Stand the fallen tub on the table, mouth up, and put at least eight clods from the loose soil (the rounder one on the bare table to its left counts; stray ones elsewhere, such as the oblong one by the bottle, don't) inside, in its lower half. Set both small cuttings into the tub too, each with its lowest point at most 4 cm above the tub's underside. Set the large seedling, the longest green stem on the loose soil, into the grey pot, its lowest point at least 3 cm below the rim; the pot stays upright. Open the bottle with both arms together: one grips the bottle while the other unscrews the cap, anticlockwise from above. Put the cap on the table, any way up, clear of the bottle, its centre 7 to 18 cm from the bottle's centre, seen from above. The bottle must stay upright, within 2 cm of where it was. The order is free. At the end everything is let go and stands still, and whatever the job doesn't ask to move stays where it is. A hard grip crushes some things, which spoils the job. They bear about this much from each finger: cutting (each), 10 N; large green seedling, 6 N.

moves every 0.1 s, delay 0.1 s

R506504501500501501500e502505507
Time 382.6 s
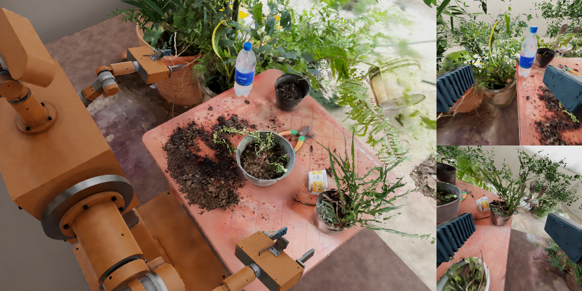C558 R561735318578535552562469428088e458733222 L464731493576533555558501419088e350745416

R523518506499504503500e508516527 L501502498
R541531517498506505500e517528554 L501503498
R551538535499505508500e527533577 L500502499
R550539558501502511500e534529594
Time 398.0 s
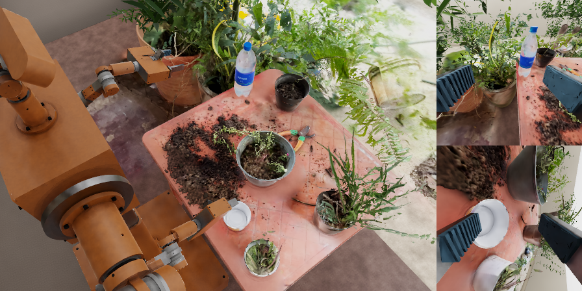C558 R513770357558562553561424522072e410724266 L464731493576533555558501419088e349745416

R498492505500504512500e503501524
R497493504501503509500e502501518
R498495503501503505500e501500510
R500498501e500500504
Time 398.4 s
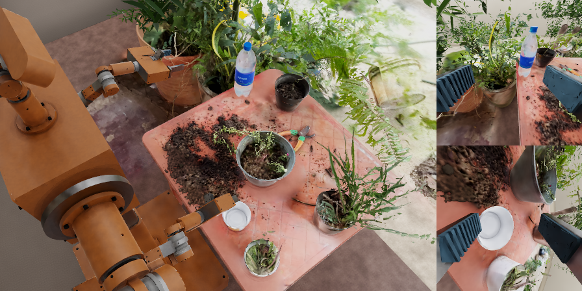C558 R512768359552569550572433518072e411725274 L464731493576533555558501419088e349745416

hold
hold
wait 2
R500502501500500501500e502502501
R500505505499500504500e507505506
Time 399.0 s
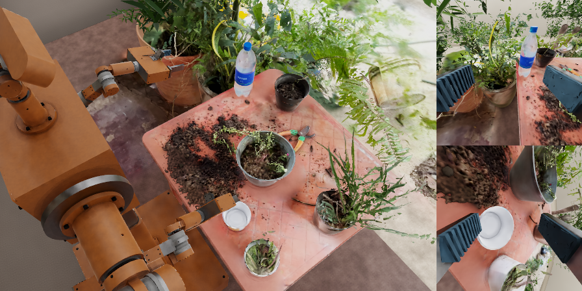C558 R512768359552569550573433517072e412725275 L464731493576533555558501419088e349745416

R500509509499500507500e514510512
R500511513499500510500e521513516
R499512516499500513500e527515521
R500510518498501514500e532516525
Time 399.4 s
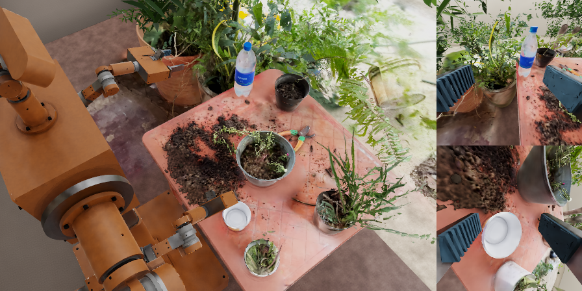C558 R511773364540578549582446519072e420730282 L464731493576533555558501419088e349745416

R500508517497502515500e536515528
R500503517496502516500e539513531
R499499516495502517500e541511533
R499494514495502516500e541507532
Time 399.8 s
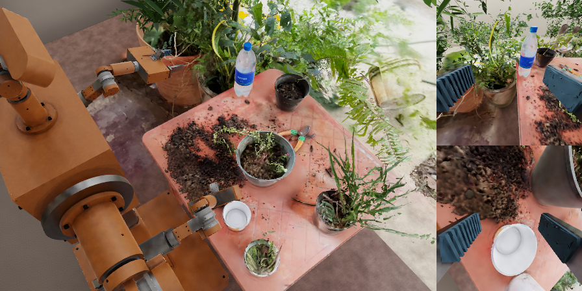C558 R510776369522587543592467519072e433735292 L464731493576533555558501419088e349745416

R498490512495502515500e539504530
R498487509495502513500e536501528
R499486506494502511500e532499525
R499486504495502509500e527498521
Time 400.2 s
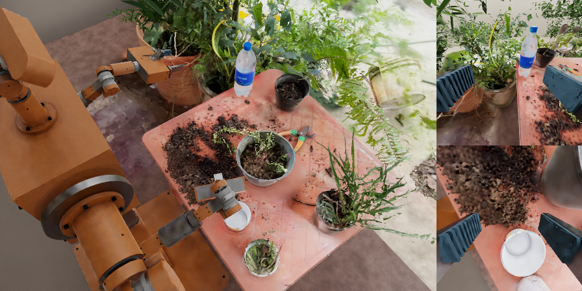C558 R507772373501594534598492518072e449736305 L464731493576533555558501419088e349745416

R499488503497501507500e520497515
R500493502498501504500e512498509
R501497501e505499504
hold
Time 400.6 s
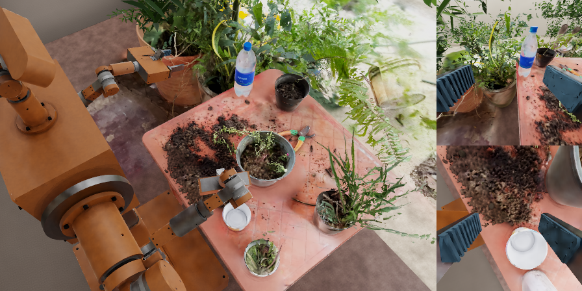C558 R507769374496595530599500516072e456736310 L464731493576533555558501419088e349745416

hold
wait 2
R492509512e495499500
R475526532e484497501
R468529535e481496501
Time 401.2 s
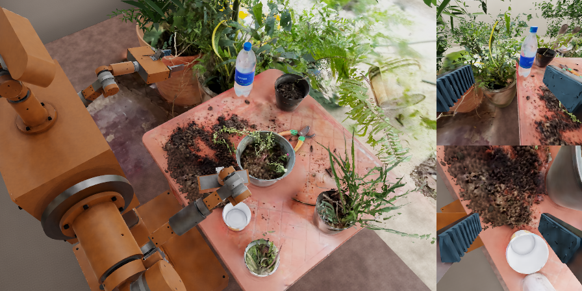C558 R505772378496595531599499515072e455735310 L464731493576533555558501419088e349745416

R481515517e490497501
R495503503
hold
hold
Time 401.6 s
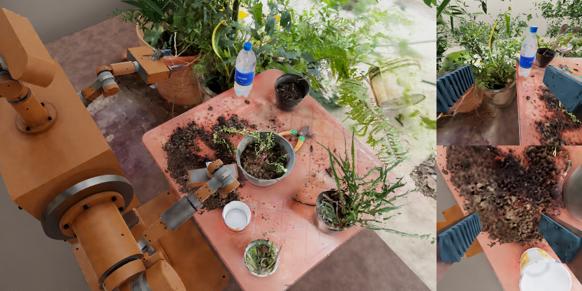C558 R498777385495595531599500516072e451734311 L464731493576533555558501419088e349745416

hold
R501502501499501500500e502500502
R503507502495506502500e507499507
R505512504491511503500e513497513
R508514505488515503500e517495517
R510514504487517502500e520493519
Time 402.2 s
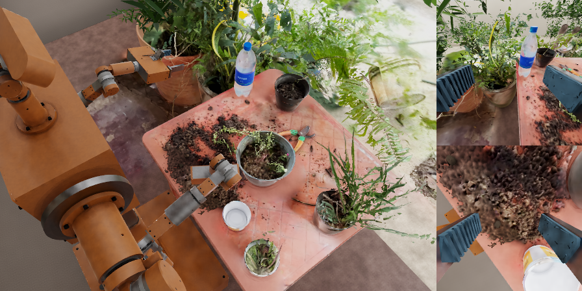C558 R501782385496598519600505500072e455733315 L464731493576533555558501419088e349745416

R512512504487517500500e520492519
R512509502487516498500e518492518
R510505501490513497500e514493514
R506503501494508498500e509496508
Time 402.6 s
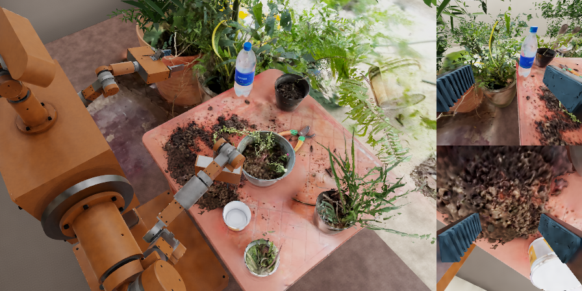C558 R505786386499600503597501478072e461730321 L464731493576533555558501419088e349745416

R502501501498503499500e504498504
hold
hold
hold
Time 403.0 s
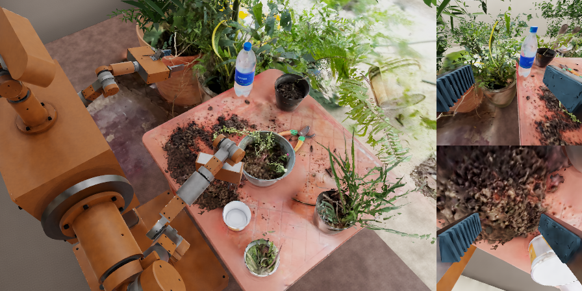C558 R506787386501600500596499473072e463730322 L464731493576533555558501419088e349745416

hold
R500503501500500500494
R500507501500500500494
R499509500500500501487
R500509500500500500487e509505494
R500509500500500500487e511506493
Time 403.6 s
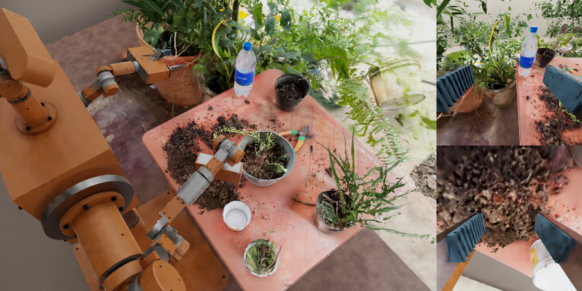C558 R505790387500600500596500473058e464730322 L464731493576533555558501419088e349745416

R501508498499500500487
R501506499500500500487
R500506500500500500487
R500506500500500500488
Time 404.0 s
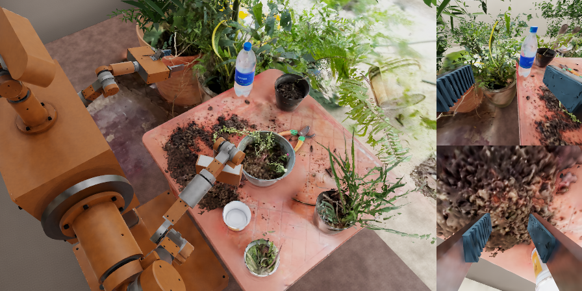C558 R505792387500600500596500473041e467731320 L464731493576533555558501419088e349745416

R500505500500500500493e507504495
R500505500e509504495
R501505499
R500504499
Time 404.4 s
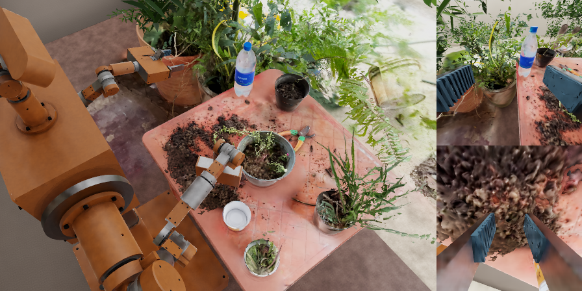C558 R505795387500600500596500473035e468732319 L464731493576533555558501419088e349745416

R500503500
R500504500
R500502500
R500502500
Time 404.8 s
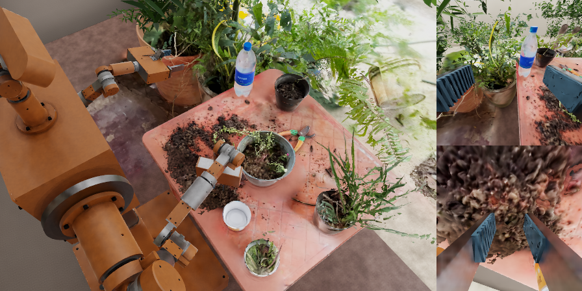C558 R505796387500600500596500473035e469733318 L464731493576533555558501419088e349745416

R500504500e507503496
R500504500e508503496
R502504499
R500504500
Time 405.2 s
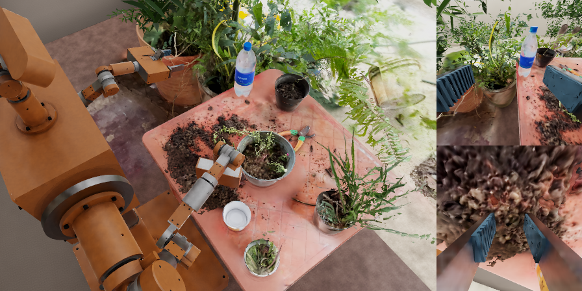C558 R505797387500600500596500473035e470733317 L464731493576533555558501419088e349745416

R500503500
R500501499500500500494
R500500500500500500494
R500501500500500500487
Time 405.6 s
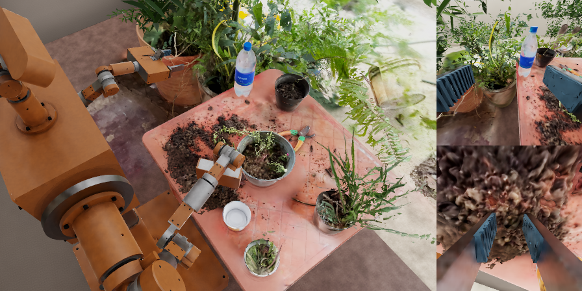C558 R505798386500600500596500473030e470733317 L464731493576533555558501419088e349745416

R500500500500500500487
R499500500500500500487
R500500500500500500489
R500500500500500500490
